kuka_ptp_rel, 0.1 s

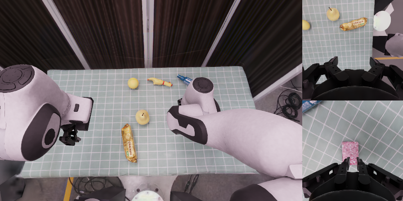R joints 9 15 3 -139 -1 153 22, 483 -147 65, 0 1 -100, -81 -58 -1, 20. L joints 1 -40 0 -153 1 112 44, 329 260 305, -2 0 -100, -100 -3 2, 85. Camera 196 3 901, 39 3 -92, 8 -100 0

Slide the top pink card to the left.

R: GRIP(19.7)
